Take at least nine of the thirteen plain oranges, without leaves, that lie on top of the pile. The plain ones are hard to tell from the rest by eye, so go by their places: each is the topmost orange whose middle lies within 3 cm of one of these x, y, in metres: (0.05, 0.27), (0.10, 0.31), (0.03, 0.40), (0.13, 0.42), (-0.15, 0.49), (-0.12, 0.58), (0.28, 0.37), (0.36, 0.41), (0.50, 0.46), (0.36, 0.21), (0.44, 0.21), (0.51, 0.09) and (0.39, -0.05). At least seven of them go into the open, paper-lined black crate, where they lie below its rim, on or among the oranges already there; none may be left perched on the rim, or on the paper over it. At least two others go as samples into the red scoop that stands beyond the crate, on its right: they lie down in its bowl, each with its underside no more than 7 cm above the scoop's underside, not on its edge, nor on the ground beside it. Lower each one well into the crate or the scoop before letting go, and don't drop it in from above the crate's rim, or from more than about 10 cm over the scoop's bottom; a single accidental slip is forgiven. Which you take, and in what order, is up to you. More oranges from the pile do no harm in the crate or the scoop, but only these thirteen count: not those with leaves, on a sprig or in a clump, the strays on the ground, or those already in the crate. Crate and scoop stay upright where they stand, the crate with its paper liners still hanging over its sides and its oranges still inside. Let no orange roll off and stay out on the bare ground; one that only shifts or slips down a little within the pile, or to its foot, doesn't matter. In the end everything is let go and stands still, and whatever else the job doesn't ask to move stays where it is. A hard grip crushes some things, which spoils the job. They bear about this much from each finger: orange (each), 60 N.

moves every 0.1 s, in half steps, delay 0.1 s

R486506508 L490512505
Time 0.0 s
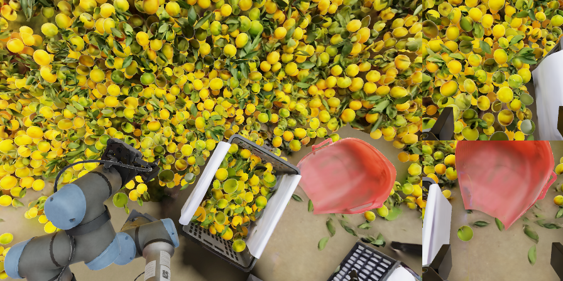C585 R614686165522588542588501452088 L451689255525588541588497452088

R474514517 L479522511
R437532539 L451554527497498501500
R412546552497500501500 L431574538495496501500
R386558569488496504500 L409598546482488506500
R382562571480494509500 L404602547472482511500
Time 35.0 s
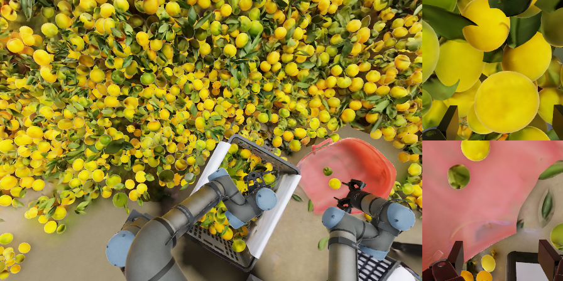C585 R643775217489598516452510413069 L549791216499600500596501529081

L475360553
L462366578
L455378590501502498500
L447400608
L443412615500504500500
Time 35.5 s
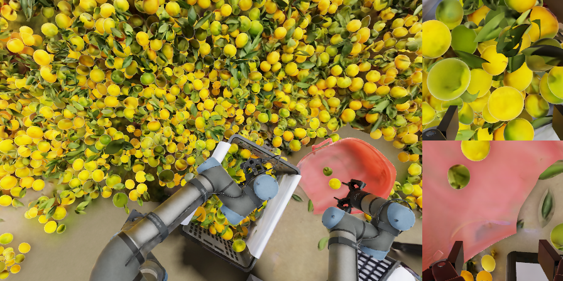C585 R643775217489598516452510413069 L543766230500600500596500528081

L438432626
L435444631500504500500
L432464636501504498500
L430474635500506500500
L431490638
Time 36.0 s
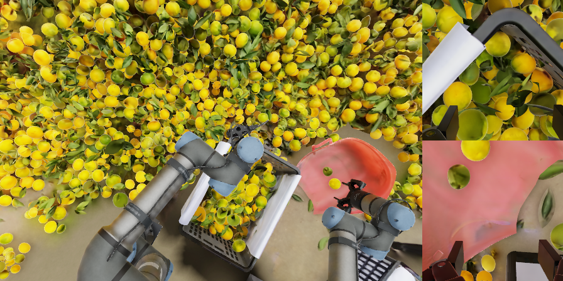C585 R643775217489598516452510413069 L528752259500600500597500525081

L431500638500504500500
L430516640
L429524637500504500500
L433538635
L433548630500504500500
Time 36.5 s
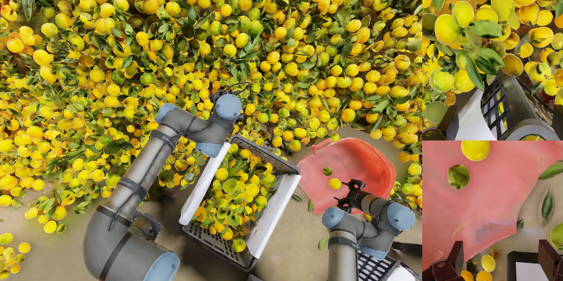C585 R643775217489598516452510413069 L513754291500600500597500523081

L436566625
L439578620
L452592599
L459600583
L473594552
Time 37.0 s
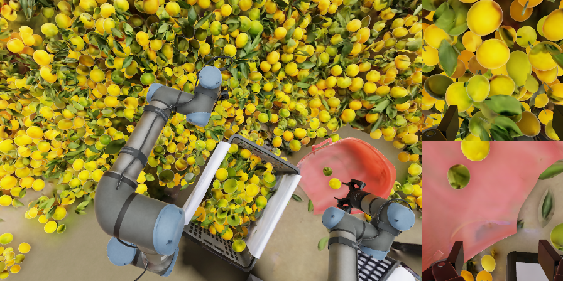C585 R643775217489598516452510413069 L500771317500600500598500521081

L482584534
L494556510
L496542502
L498518499
L498510499
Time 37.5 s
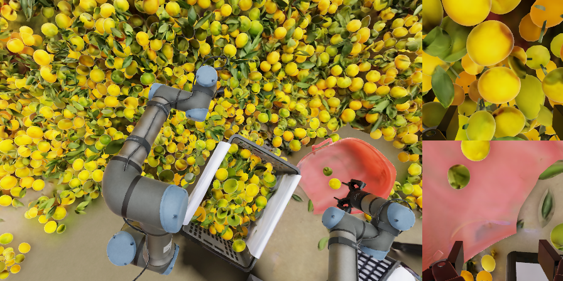C585 R643775217489598516452510413069 L497785323500600500598500521081

hold
hold
L498522499
L498542499
L498572499
L498586499
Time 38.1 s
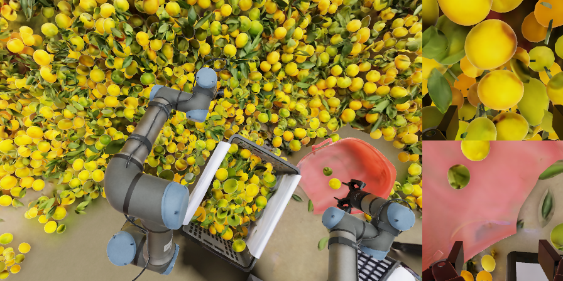C585 R643775217489598516452510413069 L497791323500600500598500521081

L498584499
L500568500
L500544500
L501530498
L499510497500502500460
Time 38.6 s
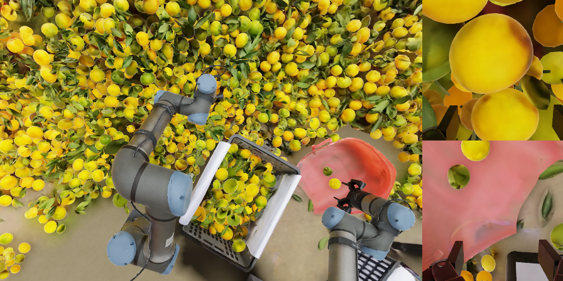C585 R643775217489598516452510413069 L496806323500600500598500521081

L501502498500502500460
L500498500500502500460
L500496500500500500460
L500496500500500500460
L500496500500500500460
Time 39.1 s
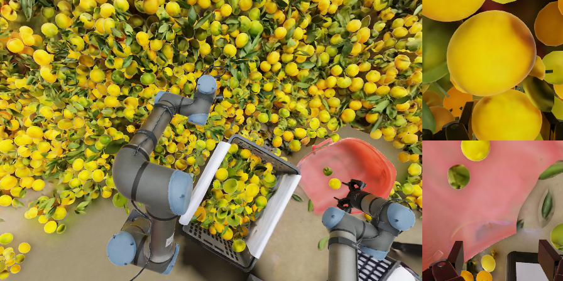C585 R643775217489598516452510413069 L496807322500600500598500520055

L500496500502500501460
hold
hold
hold
hold
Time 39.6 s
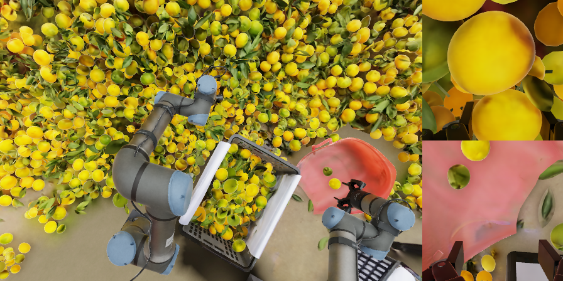C585 R643775217489598516452510413069 L496807322500600500598500520055

hold
L502482501
L500462500
L503414490
L506380483
L513354463
L517354449
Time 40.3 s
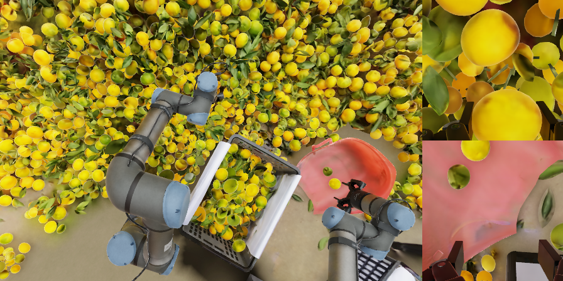C585 R643775217489598516452509413069 L497790320500600500598500520055

L525362424500502500490
L530374408500504500490
L536394386500506500490
L539404377500508500490
L544426365498510499490
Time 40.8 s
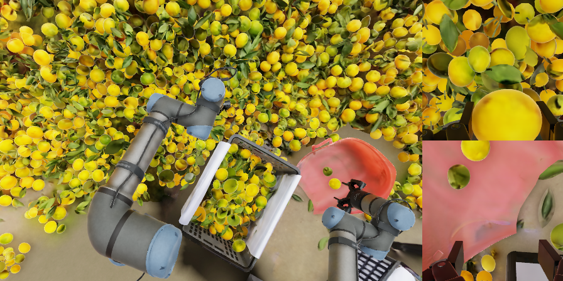C585 R643775217489598516452509413069 L503761301500600500598500518055

L545438359500510500490
L548460351500510500490
L549470350500510500490
L550488348500512500490
L550498348500512500490
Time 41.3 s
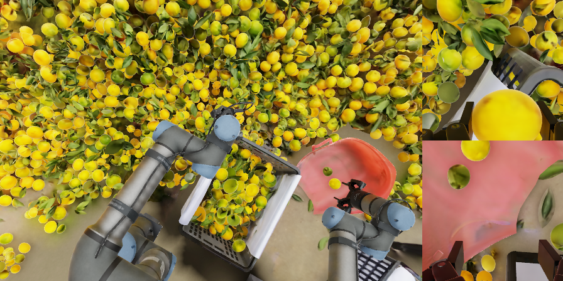C585 R643775217489598516452509413069 L514750268500600500600500510055

L551514346500512500490
L549522350500510500490
L549538350500510500490
L547546353500510500490
L545564359499510502490
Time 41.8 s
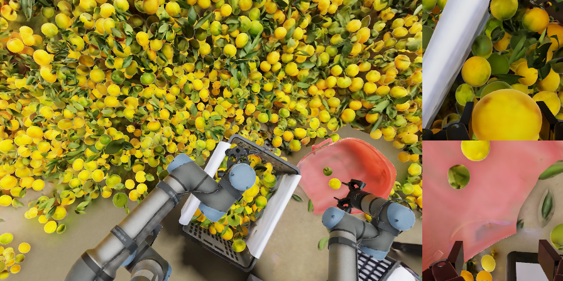C585 R643775217489598516452509413069 L526755230500600500600500500055

L543572363499508502490
L541592373500506500490
L536606382500504500490
L530618404
L525620419
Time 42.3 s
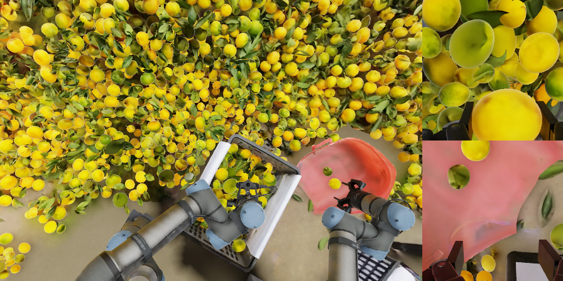C585 R643775217489598516452509413069 L535773204500600501600500495055

L517614445
L510606460
L503586479
L503574488
L500548496499502502518
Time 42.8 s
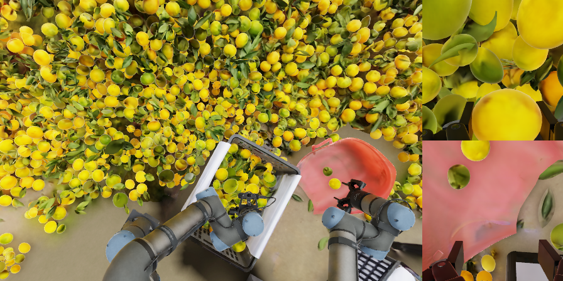C585 R643775217489598516452509413069 L538795194500600500600500495055

L499536497499502502518
L498516499500502500518
L498510499500500500512
L498504499
hold
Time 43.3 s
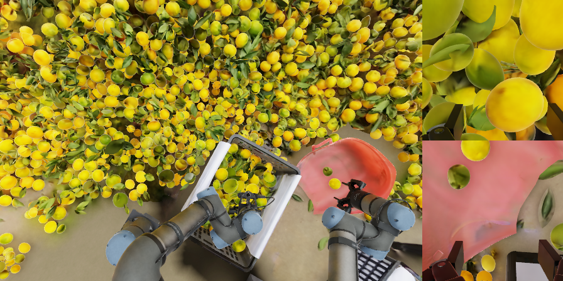C585 R643775217489598516452509413069 L538801194500600500600500494073

hold
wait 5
L500484500
L500466500
L496422507
L492390514
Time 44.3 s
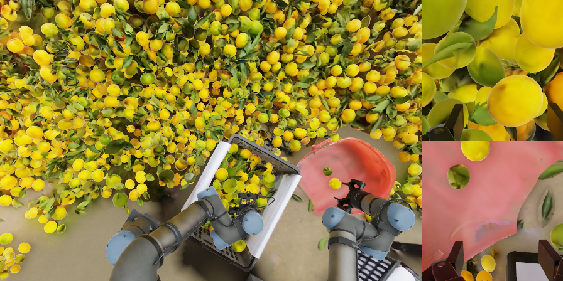C585 R643775217489598516452510413069 L538797194499600500600501494073

L480364533501498498500
L470360545
L454370568500492500500
L446382582500488500500
L433408600500482500500
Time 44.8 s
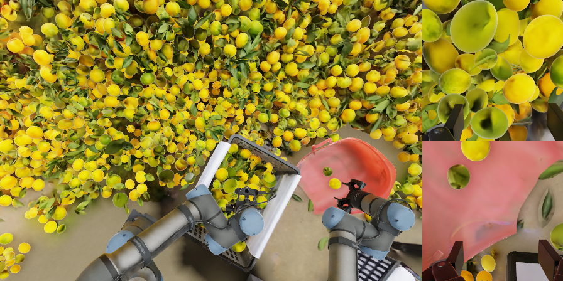C585 R643775217489598516452510413069 L532769203499600500600501497073

L426420607501482498500
L418444616501478498500
L417456623501476498500
L414476623500474500500
L413484625500472500500
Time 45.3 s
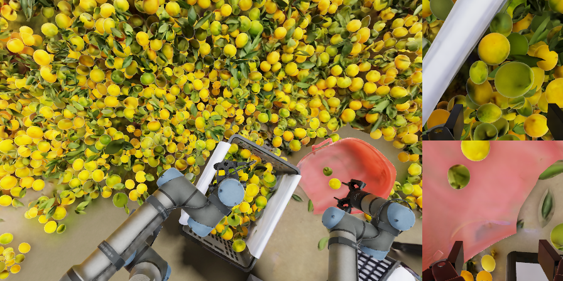C585 R643775217489598516452510413069 L514755228500600500599500514073

L413496625500472500500
L412504627500472500500
L413516625500472500500
L413522625500472500500
L414530623500474500500
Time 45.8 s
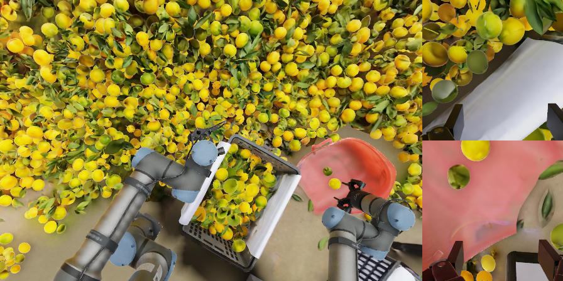C585 R643775217489598516452510413069 L493756259500600500593500537073

L415536622500478500500
L416544620500480500500
L419550619500482500500
L420558617500486500500
L420564613500490500500
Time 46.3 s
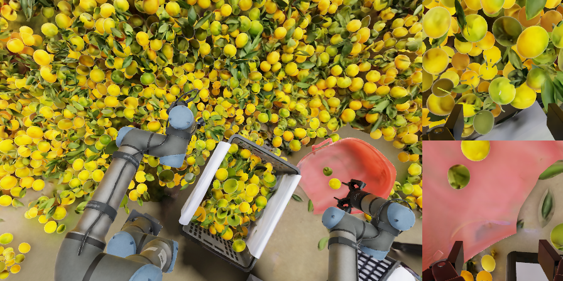C585 R643775217489598516452510413069 L476765284500600500586500550073

L427570601
L435572592
L454570565
L466564549
L482548522
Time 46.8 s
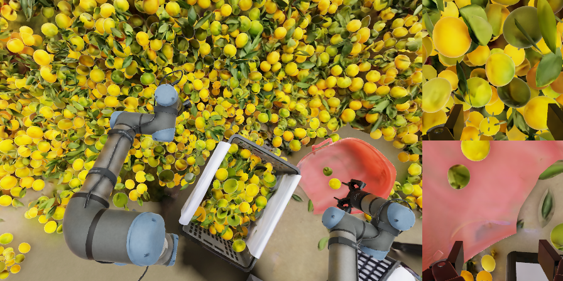C585 R643775217489598516452510413069 L462780304500600499585501553073

L489534514
L496516502
L497508501
hold
hold
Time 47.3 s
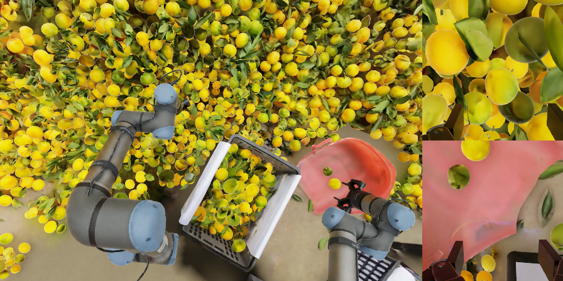C585 R643775217489598516452510413069 L460786306500600500585500553073

hold
L498522499
L500542500
L500570500
L499584502
L500580500
L500568500
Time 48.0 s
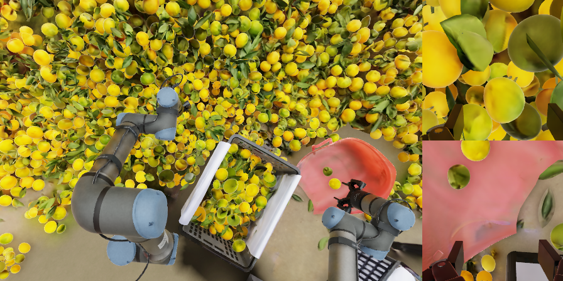C585 R643775217489598516452510413069 L460798307500600500585500553073

L500542500
L500530500
L500510500500500500460
L501502498500500500460
L501498498500500500460
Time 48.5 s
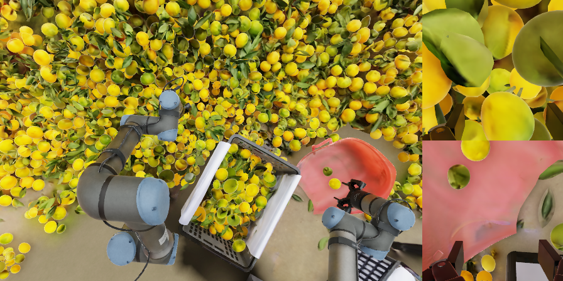C585 R643775217489598516452510413069 L460806307500600499585501553063

L500498500500500500460
L500498500500500500460
L500498500500500500461
L500498500500500500461
L500480500501500498461
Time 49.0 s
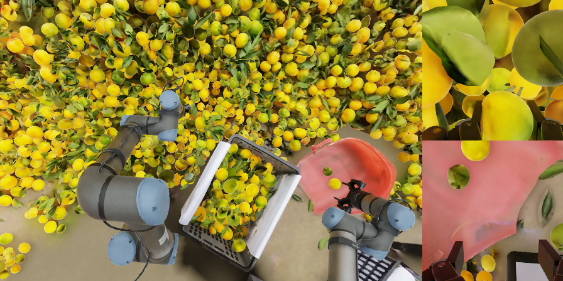C585 R643775217489598516452510413069 L460806306500600499585501553039

L500464500
L507420492
L513390487
L527362470502502501490
L537362457502504501490
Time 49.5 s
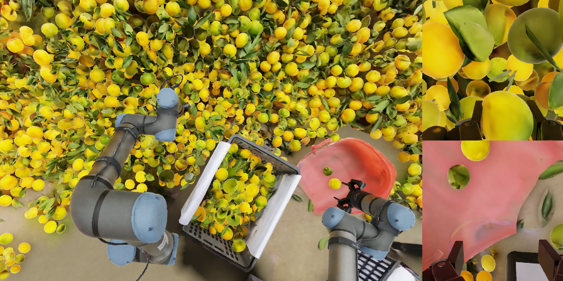C585 R643775217489598516452510413069 L461791304500600499585500553039

L553370436500510500490
L560380424500514500490
L573396411500520500490
L579408403500522500490
L586426396500526500490
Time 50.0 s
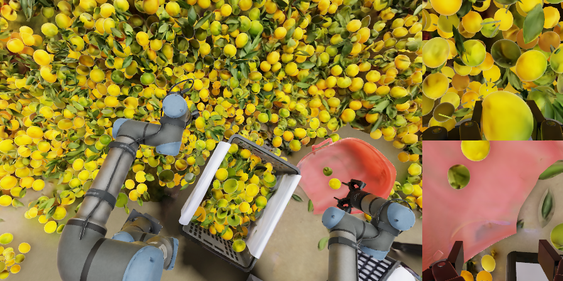C585 R643775217489598516452510413069 L474764289500600500590500545039

L589436390500530500490
L594454384500534500490
L595462382500534500490
L596478380500534500490
L596486380500534500490
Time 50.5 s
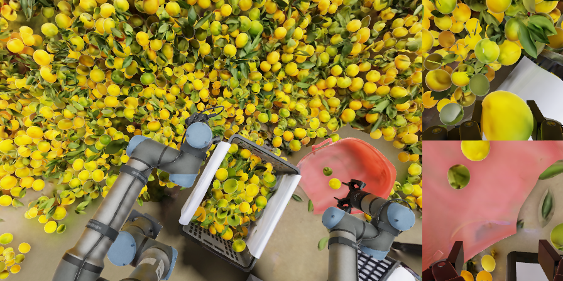C585 R643775217489598516452510413069 L495751263500600500598500522039

L597504378500536500490
L597512378500534500490
L596526380500532500490
L595534382500530500490
L592554385500528500490
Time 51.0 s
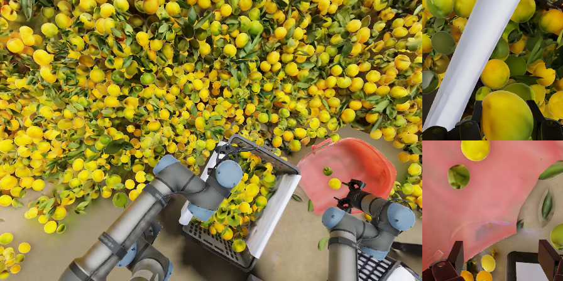C585 R643775217489598516452510413069 L517753236500600500600500495039

L590566389500524500490
L581586400500518500490
L576598405500516500490
L560610424499510502490
L550612437
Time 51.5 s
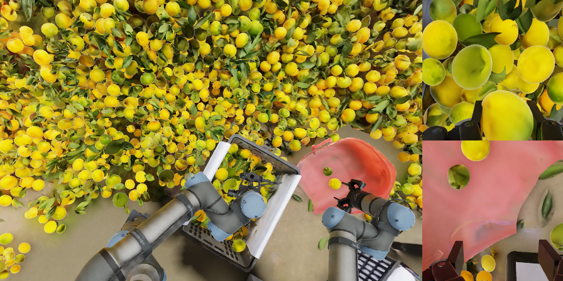C585 R643775217489598516452510413069 L536770213501600500598499479039

L531606460
L519598472
L508578486
L505566491
L502544497500500500519
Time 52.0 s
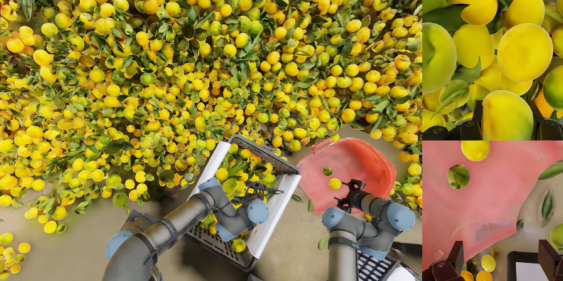C585 R643775217489598516452510413069 L542791205500600500597500478038

L499532497500500500519
L499516497500500500519
L499508497500500500512
L501504498
hold
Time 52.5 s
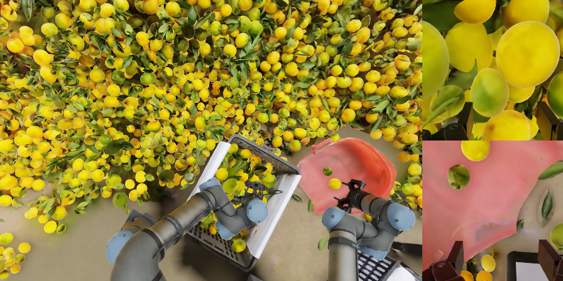C585 R643775217489598516452510413069 L542796205500600500597500478057

hold
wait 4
L497484501
L497466501
L490422508
L484390516
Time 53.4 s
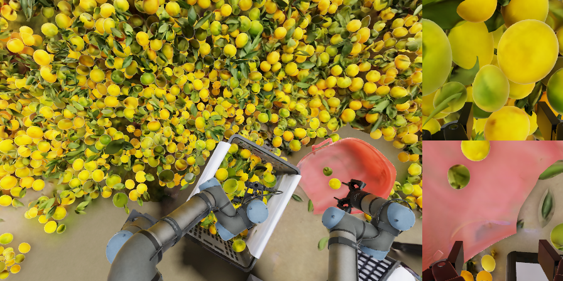C585 R643775217489598516452510413069 L542792205500600500597500478057

L462368536500506500522
L446370547502512501522
L424384564501524503520
L413396571502534504507
L400418585501546505500
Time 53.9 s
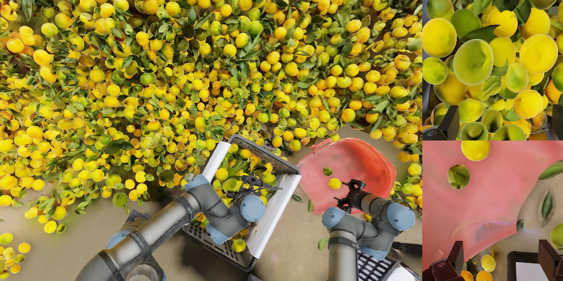C585 R643775217489598516452510413069 L531766214499600500595501468080

L395428589500554507500
L388448593500562507500
L385458594502568508500
L381476597502572508500
L381484597501574510500
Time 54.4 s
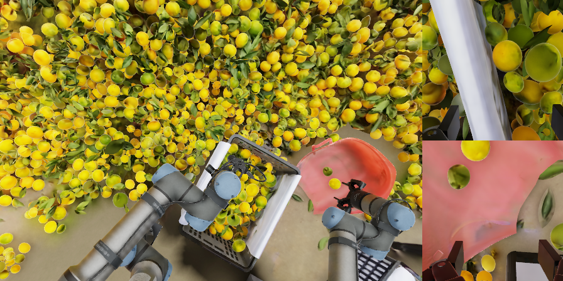C585 R643775217489598516452510413069 L507753234494600503570506429079

L380498598501572510500
L380504598501572510500
L381518597501568510500
L381524597501566510500
L385540594500558507500
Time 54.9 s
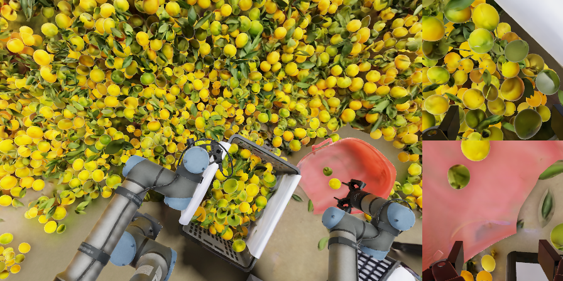C585 R643775217489598516452510413069 L477754259489599509516511402079

L386550592500552507500
L394566588500538504500
L398576584500530504500
L414590569499516502500
L428596557499508502500
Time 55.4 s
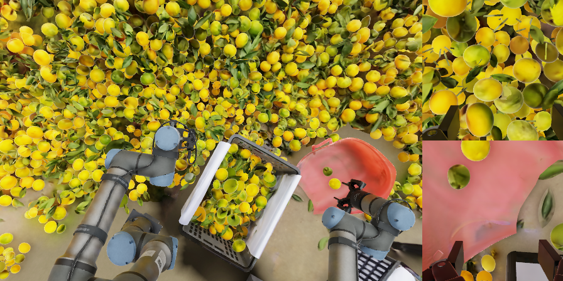C585 R643775217489598516452510413069 L456766277489599513487511402079

L454588538
L468578525
L485554510
L491540504
L498518499
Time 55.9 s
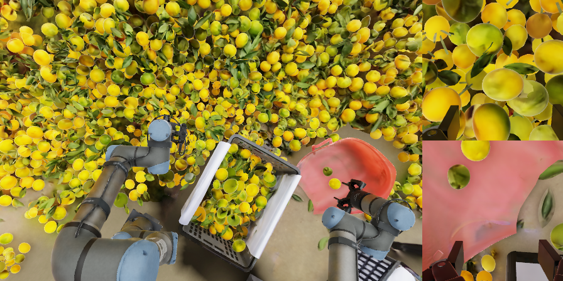C585 R643775217489598516452510413069 L447783285488599513485511402079

L498510499
hold
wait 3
L499520502
L495538504
L490568508
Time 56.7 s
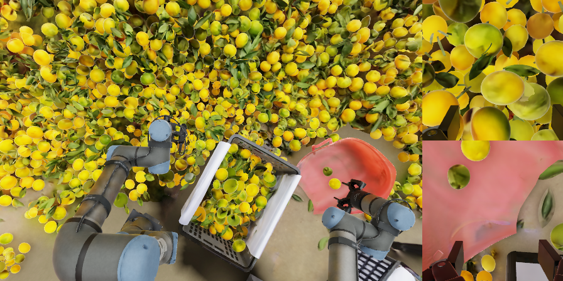C585 R643775217489598516452510413069 L446787285488599512485511402079

L488580512
L489578510
L493564508
L496542502
L499530502
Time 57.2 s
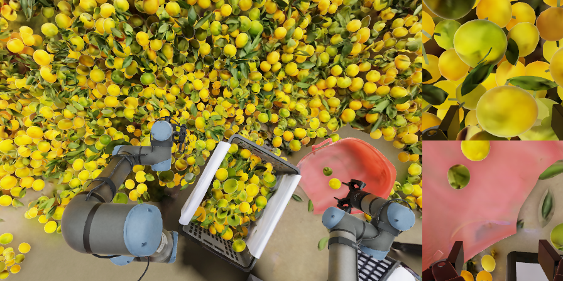C585 R643775217489598516452510413069 L444802287488599512485511402079

L500510500501500498460
L500502500501500498460
L500496500500500500460
L499496502500500500460
L499496502500500500460
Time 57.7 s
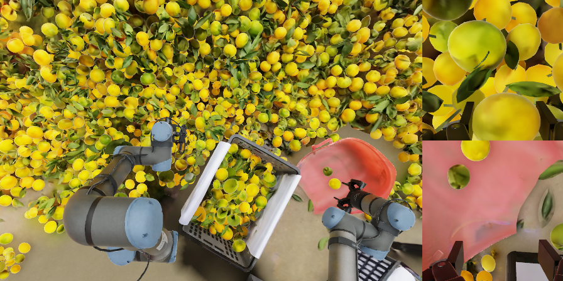C585 R643775217489598516452510413069 L444805287489599512485510402054

L499496502500500500460
L499496502502500501460
hold
hold
hold
